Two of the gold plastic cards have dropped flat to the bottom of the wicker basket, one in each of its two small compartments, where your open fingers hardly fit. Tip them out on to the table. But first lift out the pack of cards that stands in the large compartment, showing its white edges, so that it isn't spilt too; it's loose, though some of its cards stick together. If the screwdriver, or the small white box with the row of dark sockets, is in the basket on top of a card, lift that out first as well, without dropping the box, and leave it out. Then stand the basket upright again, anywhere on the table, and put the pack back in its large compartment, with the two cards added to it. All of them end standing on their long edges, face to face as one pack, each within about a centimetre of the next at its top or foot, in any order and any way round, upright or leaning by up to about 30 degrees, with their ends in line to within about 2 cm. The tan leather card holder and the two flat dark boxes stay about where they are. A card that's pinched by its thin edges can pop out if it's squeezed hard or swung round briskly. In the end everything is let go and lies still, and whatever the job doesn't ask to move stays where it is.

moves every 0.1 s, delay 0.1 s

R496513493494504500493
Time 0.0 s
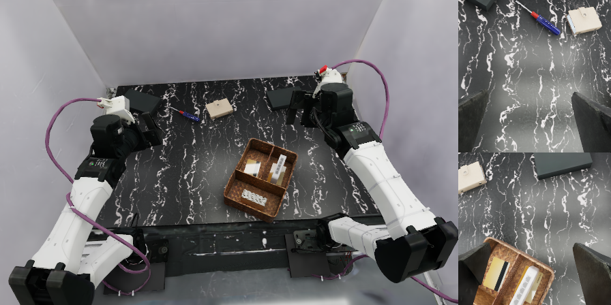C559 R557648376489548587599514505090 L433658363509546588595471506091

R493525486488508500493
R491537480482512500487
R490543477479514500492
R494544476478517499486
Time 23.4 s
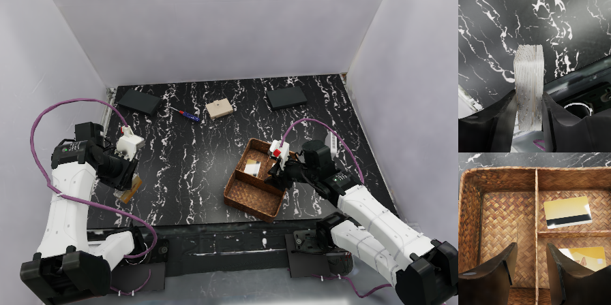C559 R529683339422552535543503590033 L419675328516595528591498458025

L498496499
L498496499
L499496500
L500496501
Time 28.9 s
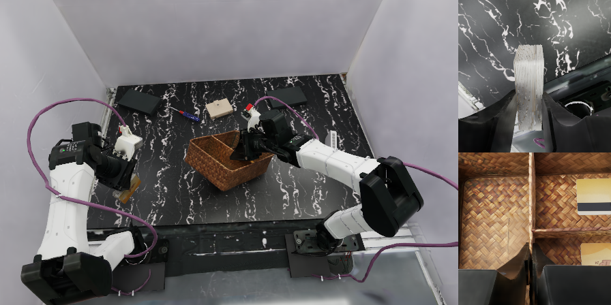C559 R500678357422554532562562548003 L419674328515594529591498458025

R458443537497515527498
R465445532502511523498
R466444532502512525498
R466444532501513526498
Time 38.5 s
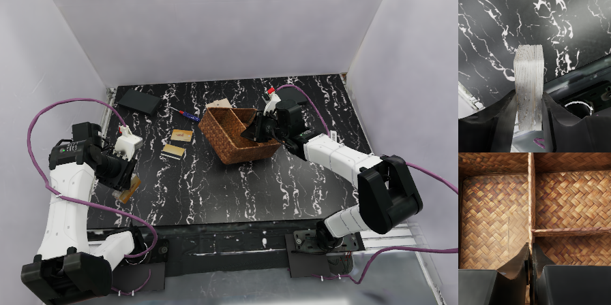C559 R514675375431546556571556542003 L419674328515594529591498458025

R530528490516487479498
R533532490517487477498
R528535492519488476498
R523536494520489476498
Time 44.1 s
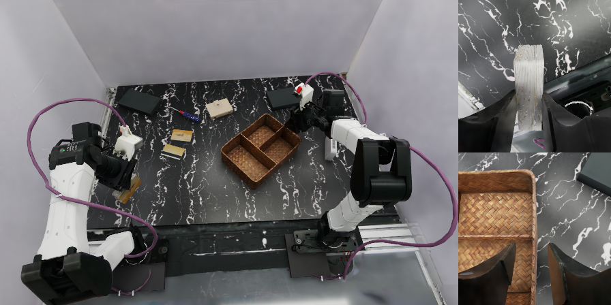C559 R555684396441553561574504567036 L419674328515594529591498458025

R501511501 L515501503500494499500
R503523502 L529501507501487497500
R503524502 L530501507501486497500
R503532498498501500494 L532501510502480496500
R503533496498501500494 L532500512502475496500
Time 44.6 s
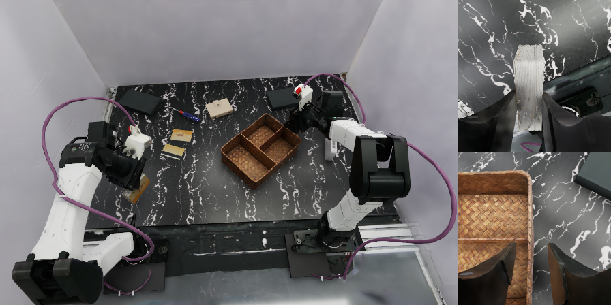C559 R555688397441552562574503567035 L427675328516595529593495464025

R502526497499501500495 L528501512503478497500
R502528497499501500493 L532501513503476496500
R502529496499501500494 L533502515502473495500
R502526496499501500495 L528502515502477496500
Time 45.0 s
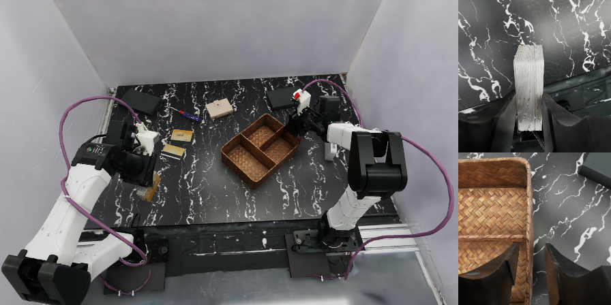C559 R555693398441552562574503567025 L437675330513594532598493480025

R502521495499501500488 L533502516503476495500
R502513496499501500488 L534500518504473496500
R502509496499501500491 L530498517505478497500
R502509495498501500486 L534497519505476495500
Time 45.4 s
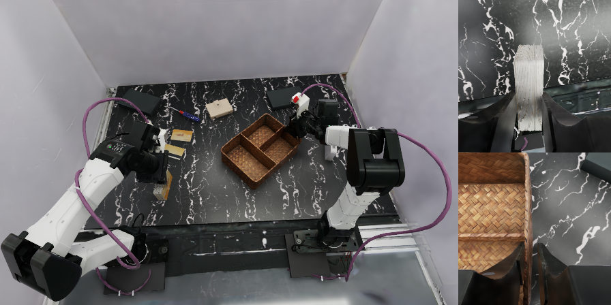C559 R555696398441552562574503567014 L448678331511595531599490496025

R502509495498501500486 L535493522507473495500
R502509495498501500492 L532490522508477495500
R500499493501501496500 L538489523508477494500
R498489491504501493500 L538489524509474493500
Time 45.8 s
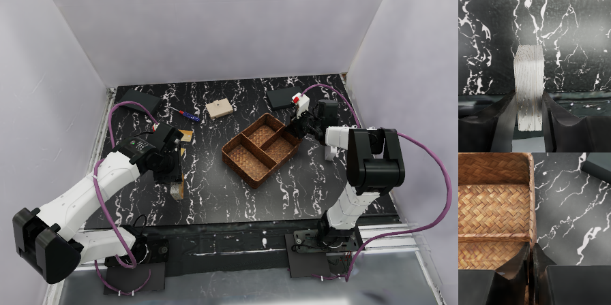C559 R555696397441551563574503568005 L457679334507595532598488514025

R497488490504501492500 L533489522508478495500
R496479490506501489497 L538490522508477494500
R492471492509500488497 L539490523508475494500
R492472494508499488497 L533489521508479495500
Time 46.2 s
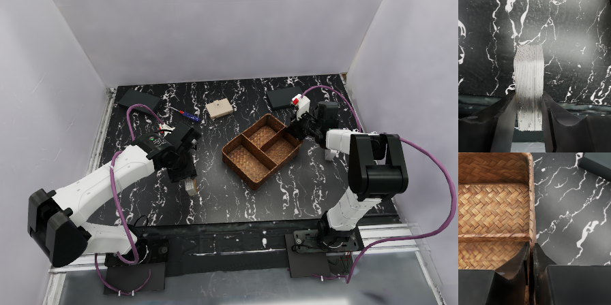C559 R555693395446552566576497565005 L467680337503594534594485531025

R492471494509498488497 L537490520508478494500
R492471493509499488497 L537491520508475494500
R493476494508499490497 L532489518508479495500
R492473493510499489497 L535491518507478495500
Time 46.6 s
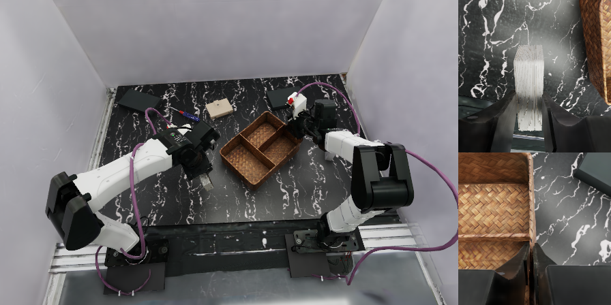C559 R553687393449552569575486565005 L479680341501593537586480547025

R492473492510499488497 L534492517506477496500
R493476493508499489497 L530491517506479497500
R495480495507498491497 L533492519506481497500
R498487498505499493497 L528493520505484499500
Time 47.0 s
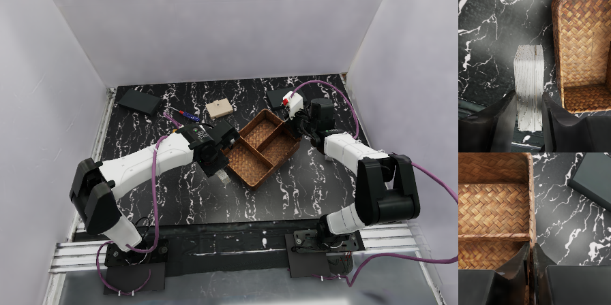C559 R550682391452551572573478564005 L490681344499592538576476560025

R500492499503499495497 L526491521505486499500
R500492499503499495497 L523492522505490500500
R499492499503498495497 L516492518504493501500
R499492499503498495497 L511491517504495502500
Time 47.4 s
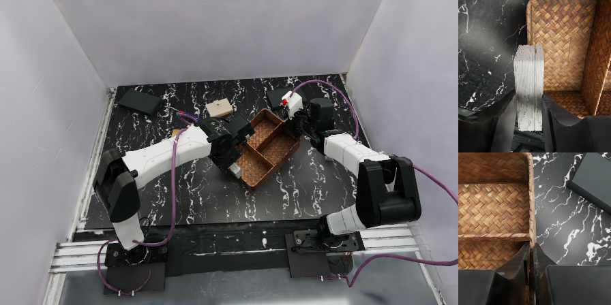C559 R550681391453551572573478564005 L499681350498592538569474567025

R499492499503498496497 L509491515505497502500
R500493500503499496497 L506492513504498503500
R500495501502499497497 L504493511504498503500
R501497502 L504492511504498503500
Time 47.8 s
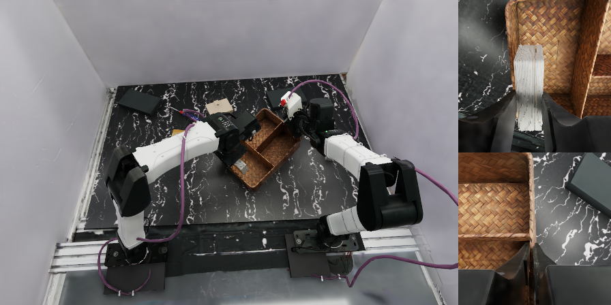C559 R550680390453551572572475565005 L502681353497592538569474568025

R501498502 L503492511504498503500
R501498503 L503492511504498503500
R501498503 L502492511505498503500
R501499502 L500493509504498503500
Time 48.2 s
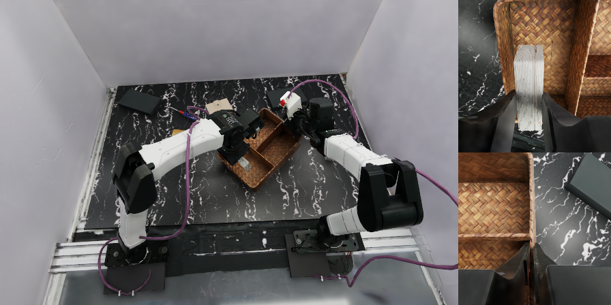C559 R550680390453551572571473565005 L505681355497592538569474568025

R501500502 L497493507504498503500
R501500502 L497492506504498502500
R501500502 L496492505505498502500
L497492505505498502500
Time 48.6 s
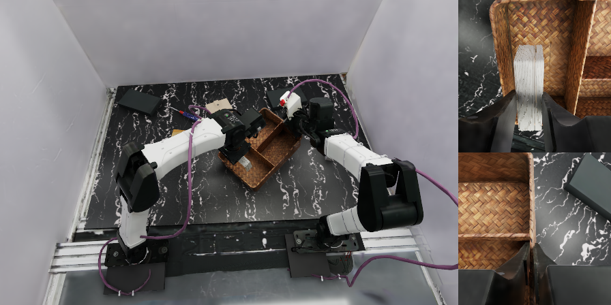C559 R550679390453551572571473565005 L505681355497592538569474568025

L496492506505498502500
L497492505504499502500
L498493503503499501500
L500494502
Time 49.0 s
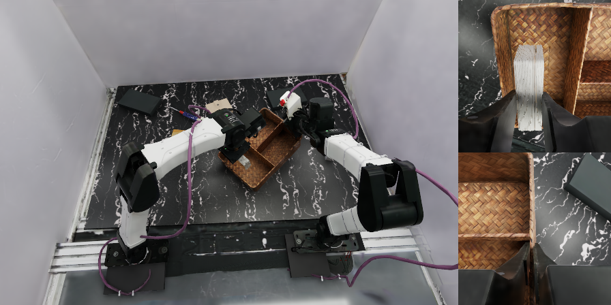C559 R550679390453551572571473565005 L504679356495591541568473568025

L500498500
hold
L501499498
L501500498
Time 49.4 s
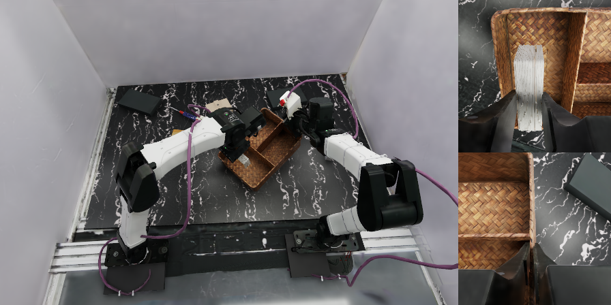C559 R550680390453551572571473565005 L504679357494591542568473568025

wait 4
L506513499498500501500
L511527498496499503500
L514539498495499504500
L516546498495499504500
